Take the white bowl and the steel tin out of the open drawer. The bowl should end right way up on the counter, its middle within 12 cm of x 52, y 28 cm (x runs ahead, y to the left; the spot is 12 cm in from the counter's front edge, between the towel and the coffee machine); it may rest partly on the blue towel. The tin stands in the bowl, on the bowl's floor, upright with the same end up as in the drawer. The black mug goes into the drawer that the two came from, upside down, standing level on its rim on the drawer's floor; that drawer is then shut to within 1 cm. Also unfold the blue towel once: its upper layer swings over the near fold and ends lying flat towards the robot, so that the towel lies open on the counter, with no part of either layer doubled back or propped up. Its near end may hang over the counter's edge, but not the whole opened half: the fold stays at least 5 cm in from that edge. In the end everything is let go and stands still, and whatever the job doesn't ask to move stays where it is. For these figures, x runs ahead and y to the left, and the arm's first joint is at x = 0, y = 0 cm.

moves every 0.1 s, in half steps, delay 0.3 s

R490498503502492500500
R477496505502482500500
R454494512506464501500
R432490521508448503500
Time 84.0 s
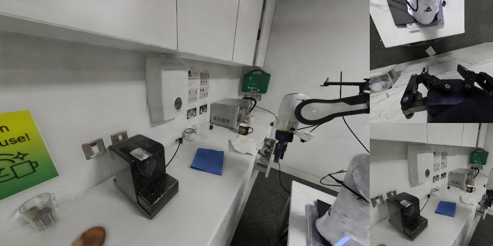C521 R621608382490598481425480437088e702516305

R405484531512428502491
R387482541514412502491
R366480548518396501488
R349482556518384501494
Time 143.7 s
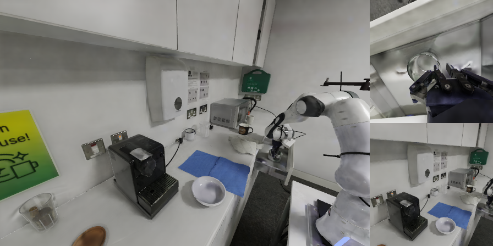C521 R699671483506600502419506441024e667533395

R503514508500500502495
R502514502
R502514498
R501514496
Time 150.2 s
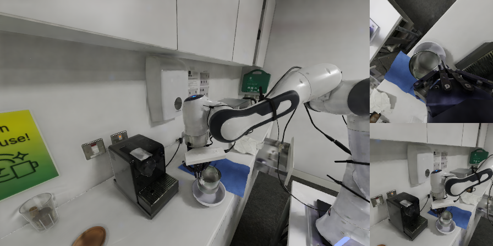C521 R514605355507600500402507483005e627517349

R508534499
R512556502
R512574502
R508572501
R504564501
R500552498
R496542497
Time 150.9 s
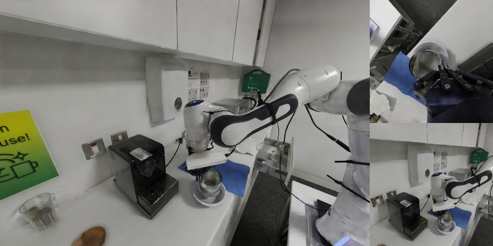C521 R516611355508600500402508483005e627517349

R496530497
R494522499
R494516499501502504526
R496516499501502504526
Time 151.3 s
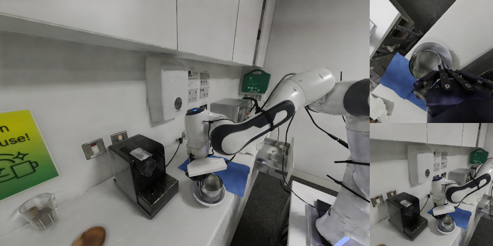C521 R517617355508600500402508483005e626518350

R496516499501502504523
R496516497501500504513
R498514498
R498508498
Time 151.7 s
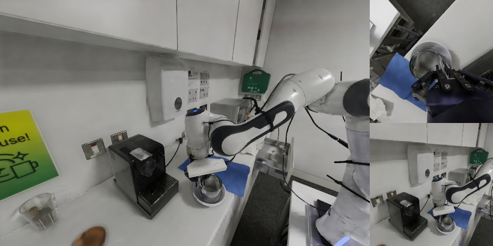C521 R516618355508600500402508483022e626518350

hold
hold
hold
hold
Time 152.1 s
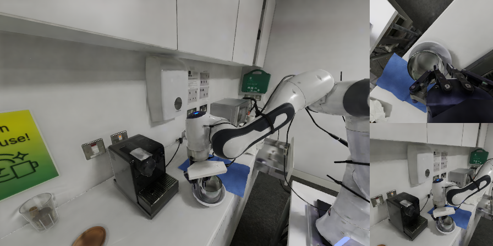C521 R516620355507600501402507483031e626518350

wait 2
R500480500
R500460500
R509432511498502500500
R517410521
R545416551490506497500
R568432576484508496500
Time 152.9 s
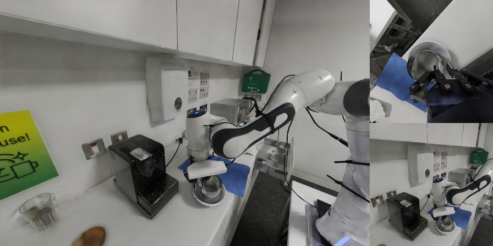C521 R515619355506600501402506483031e627517349

R595454614477510495500
R614470637473512494500
R629480649473514494500
R633480648471514494500
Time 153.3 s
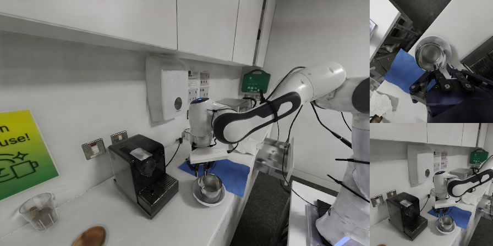C521 R519608363505600499401505488031e632514349

R632478642470514496500
R629476635470514498500
R625476633470516500500
R621474632469516502500
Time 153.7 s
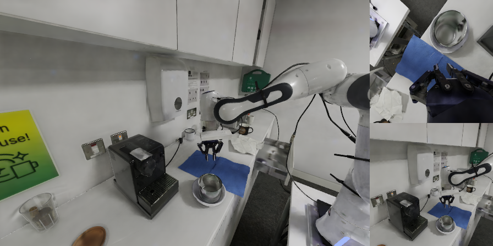C521 R534606386507599489400507496031e638512352

R613472631469522506500
R607472630468526512500
R603478632467536522500
R604484636466546530500
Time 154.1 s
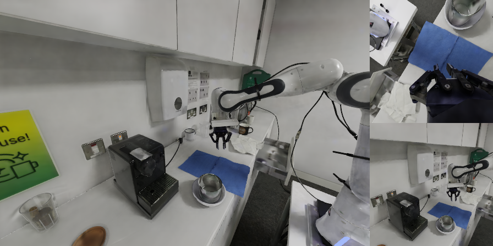C521 R557604413507597475401509508031e644512357

R610490637464562539500
R614490637465572550500
R616490635468582556500
R619492632470586558500
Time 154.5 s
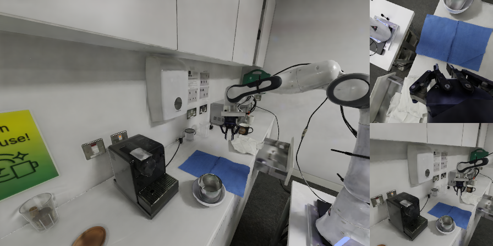C521 R575601434491593464405502530031e650512364

R617496629474590559500
R615500629476592557500
R618504626480592556500
R622506622480592554500
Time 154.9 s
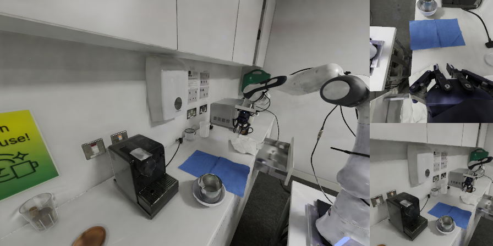C521 R593600454456581462424490564031e658513370

R624510610485590548508
R625512602488586543508e530502504
R628514593491584537514e525500497
R631516585491584533509
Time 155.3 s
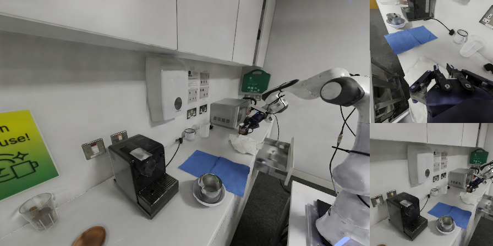C521 R617601476420558489475484595032e668515373

R631518577494580529514
R629520571494578527508
R621516561495570523511
R609514556497564520506
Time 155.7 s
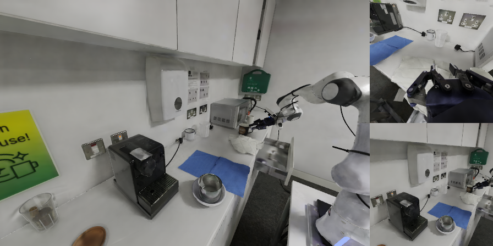C521 R639604491413543525522489597049e673515374

R588510547498552518507
R573508541500544516500
R554506532500532512500
R543504526501524510500
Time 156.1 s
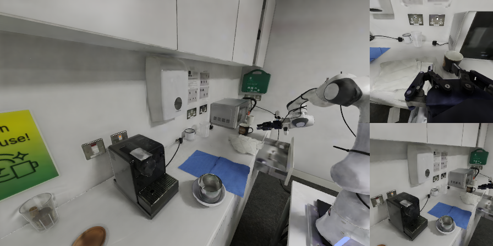C521 R658607500424536554557496582062e675515374

R526502520501516506500
R514500514501510504500
R507498511504506503500
R503496508
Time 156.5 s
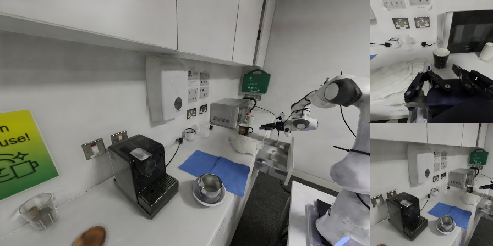C521 R666608504432533565569500572065e676515374

R501496508
R501498508
R501498506
R499500504
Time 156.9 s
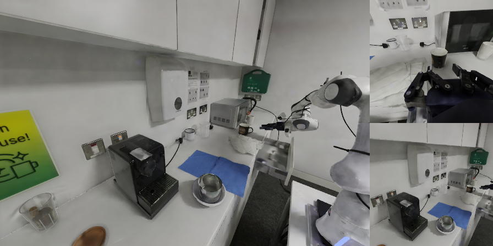C521 R667608505433533567571501570065e676515374

hold
hold
hold
hold
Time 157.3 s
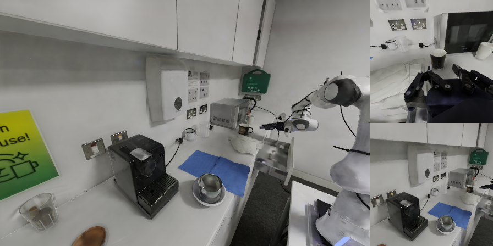C521 R668608506434532568572501569065e676515374

hold
hold
hold
hold
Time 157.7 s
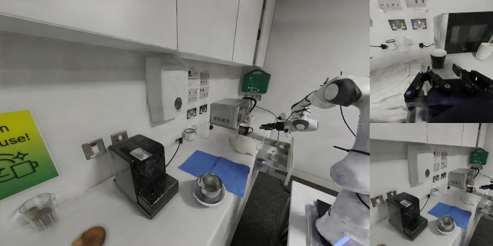C521 R667608506434531568572500570065e676515374

hold
R493508509503500505500
R486516516509498509500
R474532531518498519500
R464544541525496526500
R463550551526496528500
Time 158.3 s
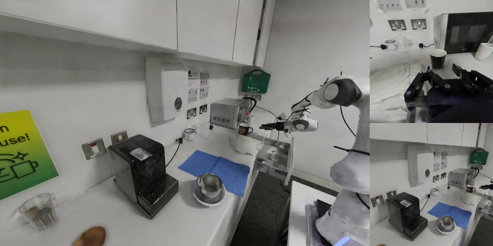C521 R667608506434530569572500569065e677516375

R461550559527496526500
R463538561523496521500
R461526561518496517500
R468514552514496512500
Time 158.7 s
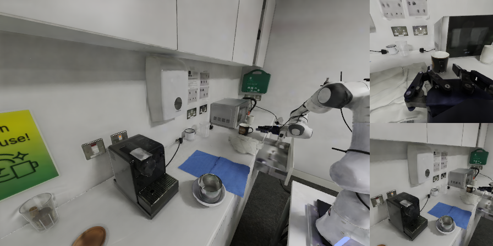C521 R662613509432518571572501569065e678520381

R474504545511496510500
R484498530507498507500
R493496519505498505500
R496494512504498503460
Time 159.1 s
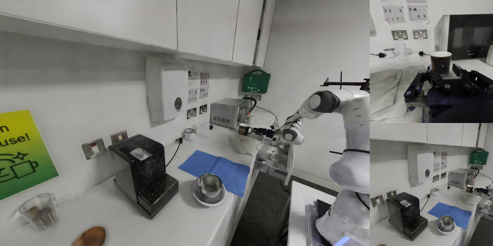C521 R656619517430504571572501570065e679529391

R499494508504498503460
R499496506504498503460
R497496506502498502460
R499498504502498502460
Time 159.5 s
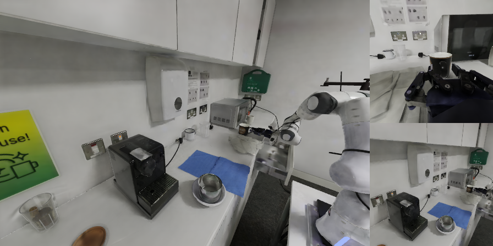C521 R655619519430502572572501570056e680531393

R499500504502498500470
R500500502500498500481
R500500500500498500482
R500500500500498500482
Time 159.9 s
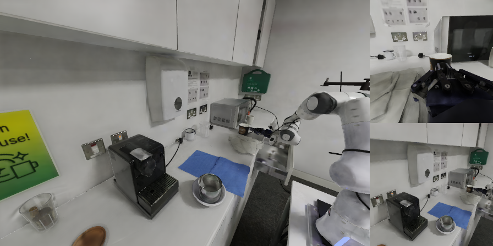C521 R654619520430501571571501570019e680532393

R500500498500498500482
hold
hold
hold
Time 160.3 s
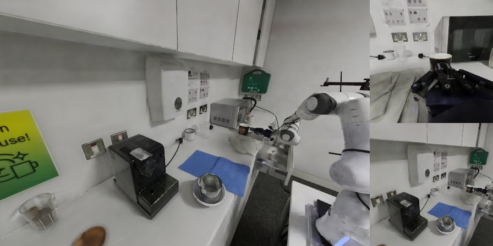C521 R654619520430500571571501570019e680532394

hold
hold
hold
hold
hold
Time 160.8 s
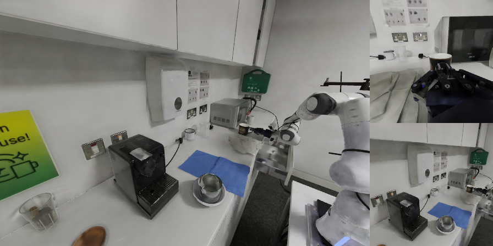C521 R654619520429500571571501571019e680532394

hold
R500482500500500498490
R500464500
R506454497514500484490
R511444495528502472490
R518440490549502452490
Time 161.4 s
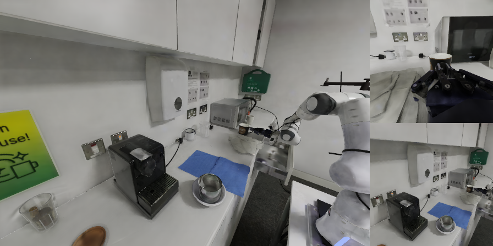C521 R655619520429500570570500571019e680532394

R522444485563502436490
R527452480575502426490
R528458476582502421490
R528466472586500419490
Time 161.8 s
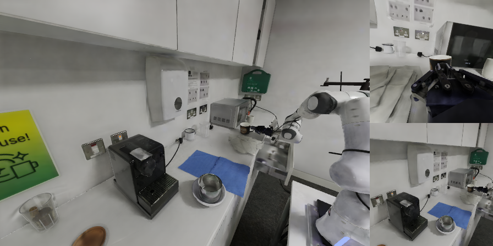C521 R657616520429501570569485571019e680531393

R526470469588500417490
R527474467588500417490
R527476467588500417490
R526480469589500415490
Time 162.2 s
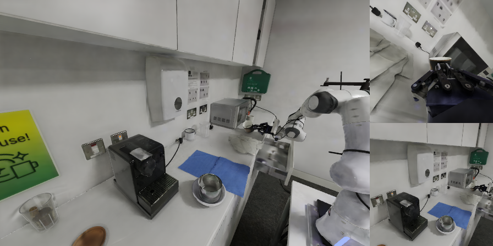C521 R663613519429502570549430551019e680529391

R526482469589500415490
R526488471591500416490
R526492471591498416490
R526500473591498416490
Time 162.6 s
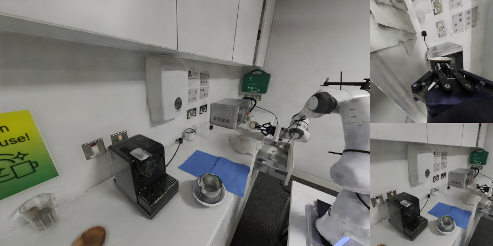C521 R669613517429502571511402514019e680529391

R528508476591498416490
R527516478591498416490
R527520480591500416490
R525520481586500421490
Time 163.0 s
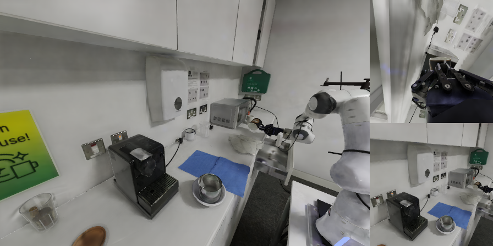C521 R673614514429502570474406477019e681529391

R523520483581500427490
R520514487574500436490
R518510490567500443490
R513512494555500455490
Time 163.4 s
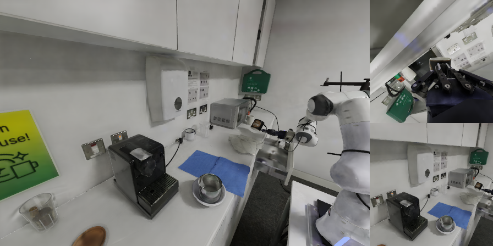C521 R679620511429503570439448440019e682532393

R510516499543500464490
R506522503532502476490
R503526508522502487490
R501522510515502494490
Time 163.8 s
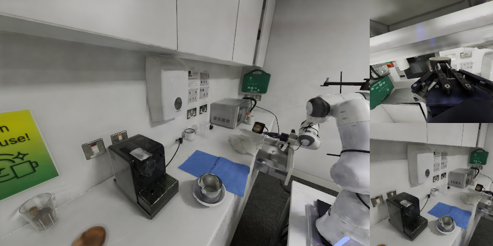C521 R682625508429503570431485430019e683535395

R502518512512502498490
R502502514512504500490
R504496515510504499490e495512509
R504496513508506499522e493508507
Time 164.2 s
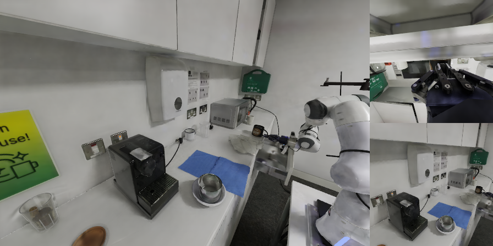C521 R682631507428504569431495428019e683538397

R505496511508506499522
R505496511508506499521
R503498508506504499512
R503502506504504499500
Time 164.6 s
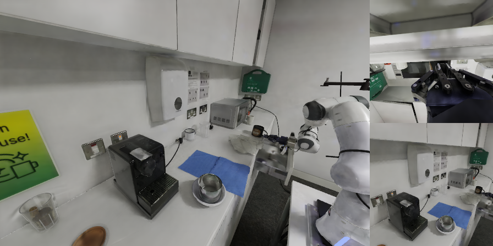C521 R682632508428502569431496428019e683539398

R501504504
hold
hold
hold
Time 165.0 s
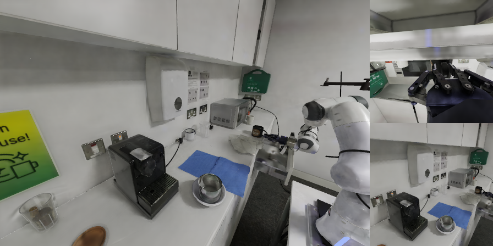C521 R682631509429500570430498429040e682540399

hold
hold
hold
R500498498493500491500
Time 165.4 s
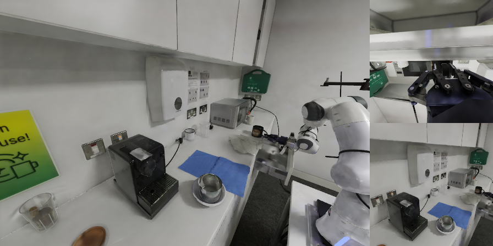C521 R682631509429500571429499429040e682540399

R502496498484500484500
R503494494468498467500
R501488490453498457500
R502474488443500448500
R504466484438502441500
R505466480436504439500
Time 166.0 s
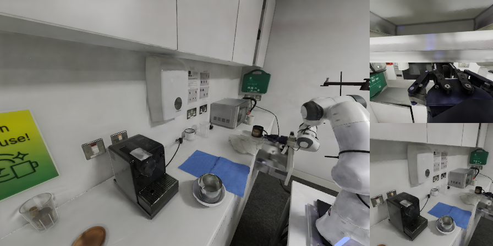C521 R683633509429512570430500429040e679538398

R507470479436504437500
R511478481438504437500
R514484486438506437500
R518488490440506437500
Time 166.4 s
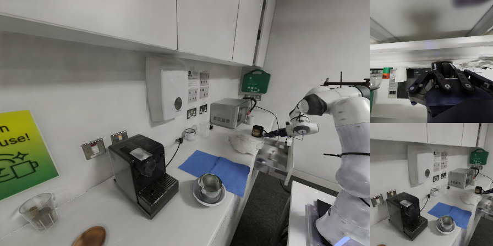C521 R683631509438553558431499427040e669528390

R519490495442508437500
R522492501449508442500
R525498506453508447500
R525504506463506459500
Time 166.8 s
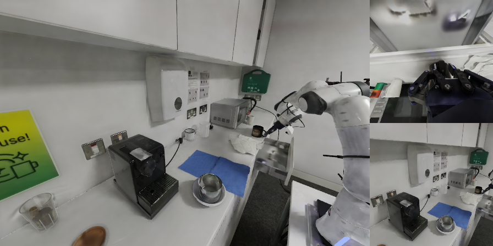C521 R683628506460585535432498427040e660525386

R527508506470506468500
R527508506481506477500
R526504504488506486500
R522500501493504491500
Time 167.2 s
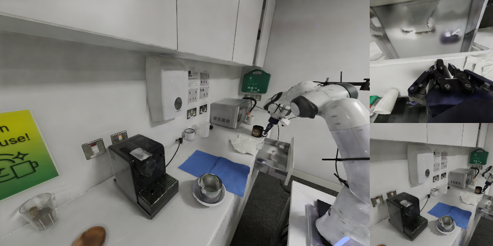C521 R682627505482597515431498428040e653528388

R518496499497504495500
R516494498497504495500
R514494498
R510496499
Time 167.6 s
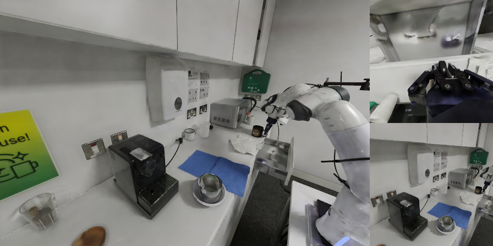C521 R684628506488599510431499428040e650531391

R506498501
hold
hold
hold
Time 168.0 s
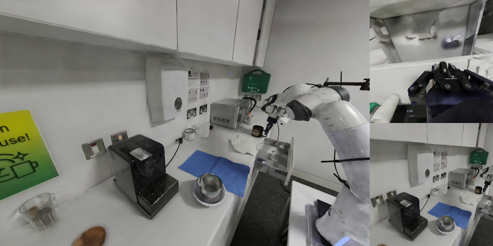C521 R685627506490599509430500429040e650532391

hold
hold
R496500501
R496500501
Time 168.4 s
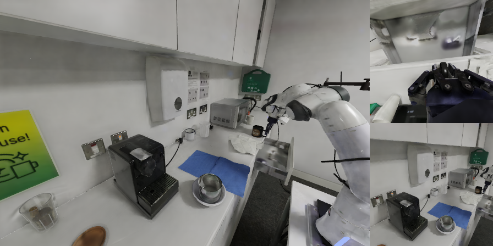C521 R686627506491599509429499429040e651532391

hold
hold
hold
hold
hold
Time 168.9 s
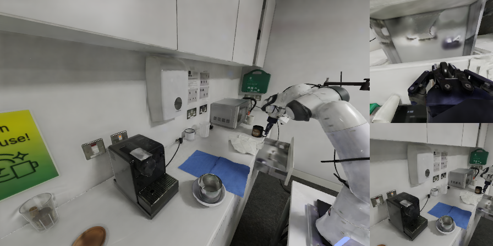C521 R686627506490599509429499429040e651532391

R500500498500500502460
R498500498500500502460
R498500498500500502464
R498498500502500500474
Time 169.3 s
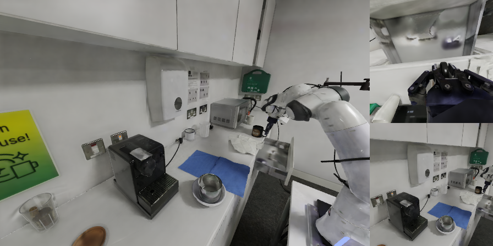C521 R686627506490599509429499429039e651532391

R498498500502500500482
R498498500502500500482
R498498500502500500482
hold
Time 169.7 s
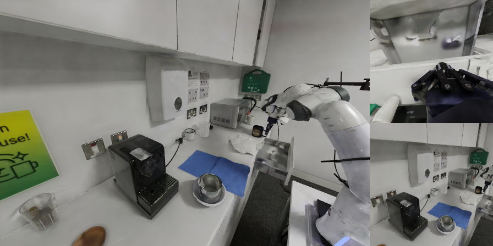C521 R686628506490599508429499429018e651532391

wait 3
R500480500
R502462498
R520450489502512500490
R537440479500522500490
R566448459500540500490
R586462437498552502490
R597484425498560502490
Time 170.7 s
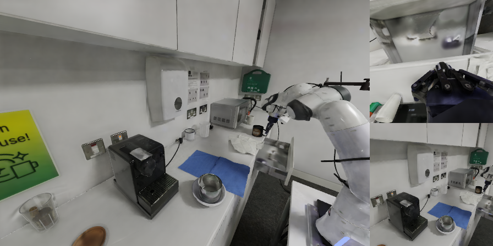C521 R687625506490599510428500431018e651531391

R602502421498564502490
R586538431500554500490e511476477
R569568443500546500490e509490493
R542600459502530500490
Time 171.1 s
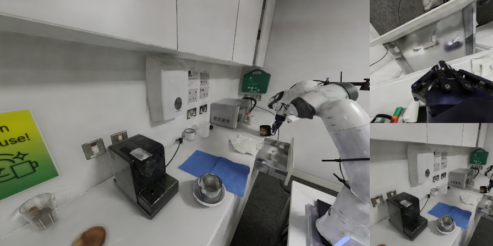C521 R700621500493599511413499451018e653528388

R521616477502520500490
R511624493504512501490
R512628502504506499490
R517630506
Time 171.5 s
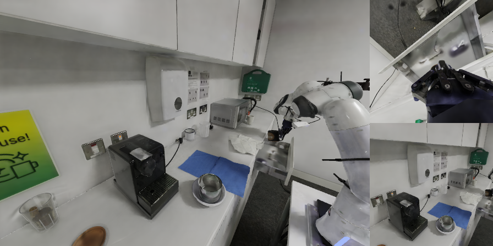C521 R711631491495599511405499470018e654527388

R521632507
R523622507
R523612507
R523590511e521552539
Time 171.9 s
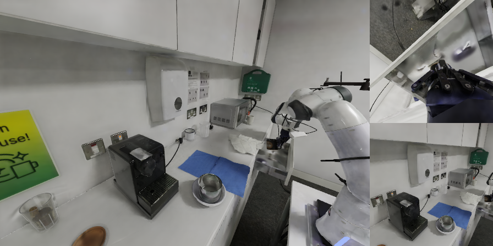C521 R710651489495599511403498474018e654533393

R522572517e524544534
R520554519
R516550516
R516548514
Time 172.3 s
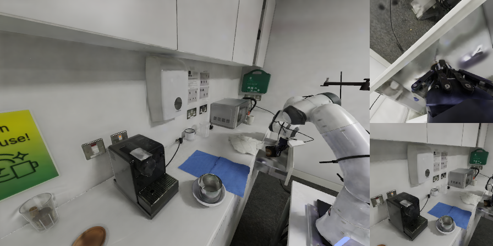C521 R711668487496599511403499475018e655540399

R514548512
R514540512
R515532510
R515524510
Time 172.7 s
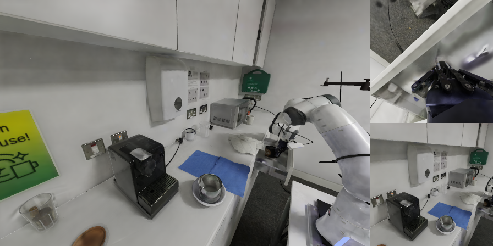C521 R711672488495599513403499475018e657542401

R514520512
R514516512
R514516512
R515514510
